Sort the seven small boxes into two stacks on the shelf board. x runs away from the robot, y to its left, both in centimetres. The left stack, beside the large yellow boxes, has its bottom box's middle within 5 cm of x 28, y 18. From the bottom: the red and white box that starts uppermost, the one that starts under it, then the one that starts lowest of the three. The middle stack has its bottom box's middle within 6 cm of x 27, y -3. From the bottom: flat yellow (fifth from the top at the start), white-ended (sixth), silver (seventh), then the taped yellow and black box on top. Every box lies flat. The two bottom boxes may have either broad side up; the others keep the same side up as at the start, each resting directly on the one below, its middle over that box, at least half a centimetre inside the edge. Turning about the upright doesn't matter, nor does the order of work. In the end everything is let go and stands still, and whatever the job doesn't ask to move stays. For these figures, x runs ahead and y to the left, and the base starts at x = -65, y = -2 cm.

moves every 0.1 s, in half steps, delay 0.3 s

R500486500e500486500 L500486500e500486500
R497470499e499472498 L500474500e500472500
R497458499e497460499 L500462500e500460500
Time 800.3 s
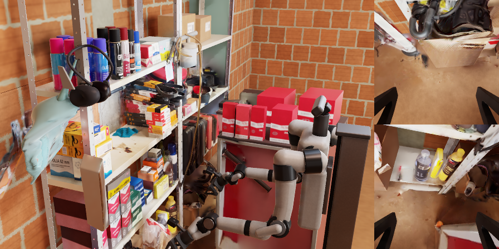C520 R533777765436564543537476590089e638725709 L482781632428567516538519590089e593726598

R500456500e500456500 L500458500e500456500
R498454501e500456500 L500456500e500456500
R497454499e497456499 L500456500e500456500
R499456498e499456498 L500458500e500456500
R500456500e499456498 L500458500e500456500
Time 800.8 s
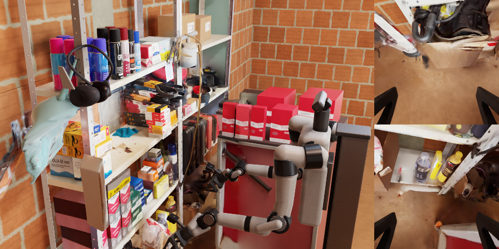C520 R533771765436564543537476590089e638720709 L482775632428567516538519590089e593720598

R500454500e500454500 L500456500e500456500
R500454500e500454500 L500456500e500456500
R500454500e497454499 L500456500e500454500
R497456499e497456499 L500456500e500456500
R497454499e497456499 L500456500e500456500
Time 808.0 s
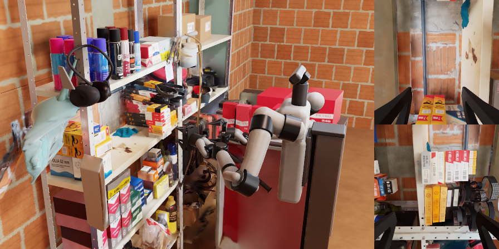C520 R530689758402500517500400500089e660677730 L491664690429500570500600501056e553667576

B519505500
B519505500
B519505500
B519505500
B519505500
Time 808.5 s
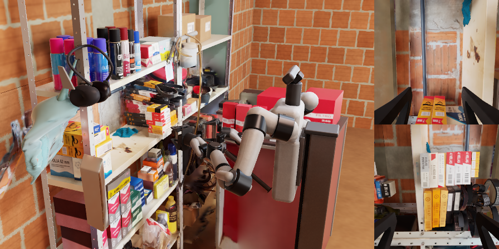C520 R524689759402500517500400500089e654677731 L485664691429500570500600501056e547667577

B519505500
B519505500
B519505500
B519505500
B519505500
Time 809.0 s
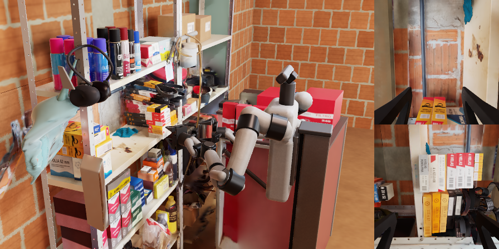C520 R518689760402500517500400500089e648677732 L479664692429500570500600501056e541667578

B519505500
B520505500
B520505500
B520505500
B519505500
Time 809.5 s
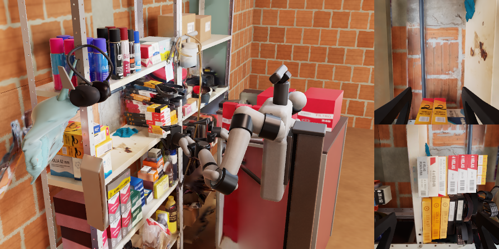C520 R511689761402500517500400500089e642677733 L473664693429500570500600501056e534667579

B519505500
B519505500
B519505500
B519505500
B519505500
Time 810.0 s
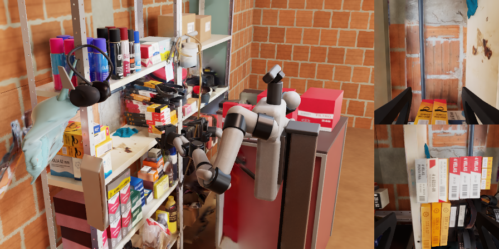C520 R506689762402500517500400500089e636677734 L467664694429500570500600501056e529667580

B519505500
B519505500
B519505500
B519505500
B519505500
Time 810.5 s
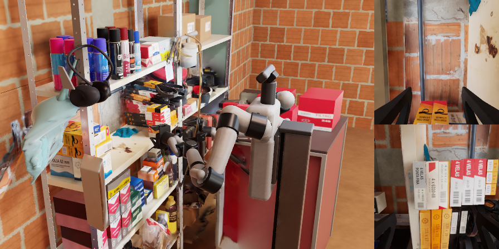C520 R500689763402500517500400500089e630677735 L461664695429500570500600501056e523667581

B519505500
B519505500
B515504500
B510502500
B505502500
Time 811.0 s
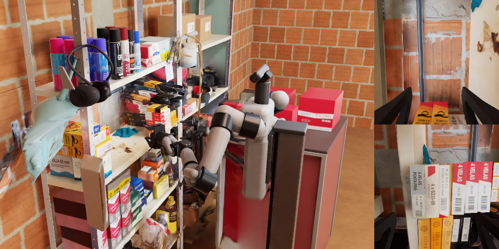C520 R493689765402500517500400500089e623677736 L454664696429500570500600501056e516667582

hold
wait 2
R485494510501514502500
R471488518501526502500
R457476526500536504500
R449462534502542506500e433540484
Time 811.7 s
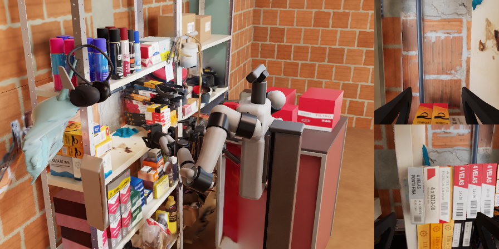C520 R490689765402500519500400500089e619678737 L452664696429500570500600501056e513667583

R457468526502530506500e440532486
R468476522500516506500
R476494525501508502500
R474500517
R475498512
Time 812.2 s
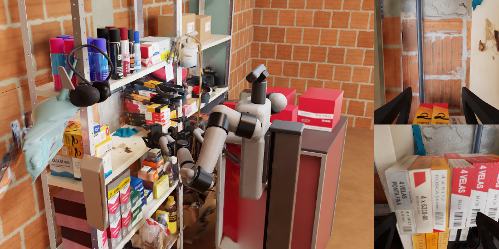C520 R480686769409498542502400500089e609685734 L452664696429500570500600501056e513667583

R475496512
R476498514
R474498515
R473498513
R472500511
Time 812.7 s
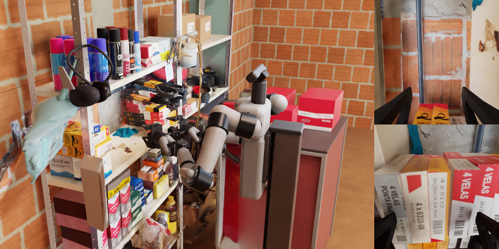C520 R475685771410498545502400499089e603686735 L452664697429500570500600501056e513667583

R490494487499486498500
R508488462498470496500
R503470434498466490500
R488470418498470484500
R454446409494488479500
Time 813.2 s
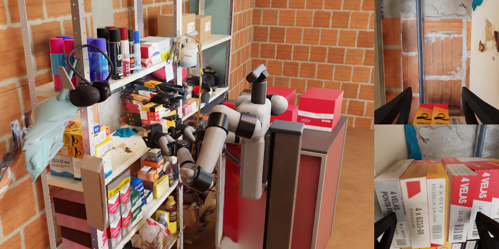C520 R470684771408497539503400500089e598685737 L452664697429500570500600501056e513667583

R429432417491508473500
R437378457492512469500
R458340498490510465500
R484336535491510463500
R499354541489506461500
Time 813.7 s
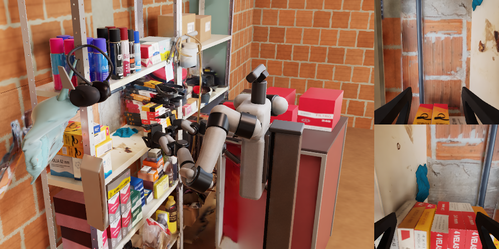C520 R462676751406521527480402507089e595678743 L452664697429500570500600501056e513667583

R506386543492506469500e461390548
R503412533493504477500e470406534
R503462523497504486500
R502490516498504494500
R502502510
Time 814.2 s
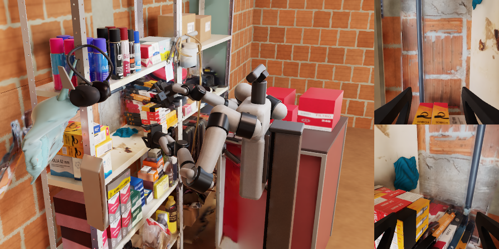C520 R458642756418550528453413516089e578659754 L451664696429500570500600501056e513667582

R501504508
R501504508
R501506508
R500504506
R501502504
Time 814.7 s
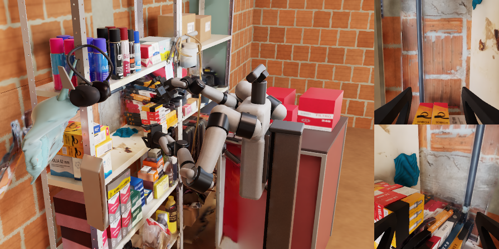C520 R458639757420553528450415518089e576653756 L451664696429500570500600501056e513667582

hold
hold
hold
hold
R486504514499504496493
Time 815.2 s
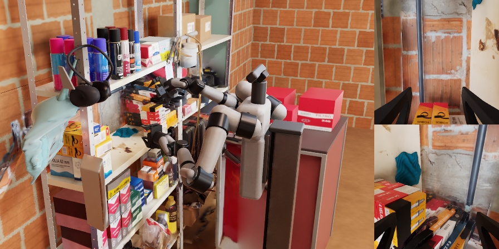C520 R458640758421554529449416519089e576653756 L451664696429500570500600501056e513667582

R471510529497508493493
R447514556493518488482
R429510563492522486486
R420510569491524484477 Le491482499
R419506565491522484486 Le489480500
R430512546490514485486
R443520525489508483494
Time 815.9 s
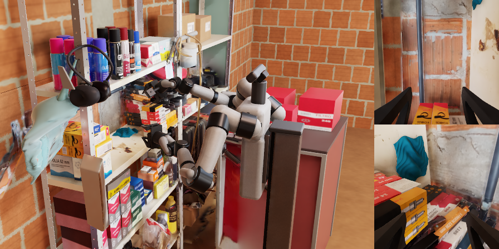C520 R449648772434566536442425531063e565648754 L451664696429500570500600501056e513667582

R463532504489502483500
R478538494489500483500
R506524478494496491500 L509498522500506500500e485484510
R529504471 L519494546499514498500e479484522
R541498468 L531480582500526500500
